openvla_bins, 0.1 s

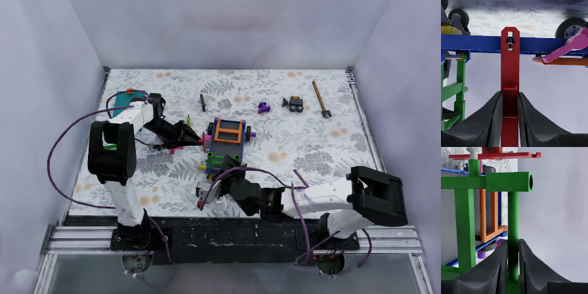R 16 42 868, -55 -57 61, 2 -73 -68, 9. L -83 -17 974, 70 45 55, 12 -84 52, 11. Camera 937, -1 -50 -86

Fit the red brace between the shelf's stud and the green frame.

128 128 128 128 128 128 0 128 128 128 128 128 128 0
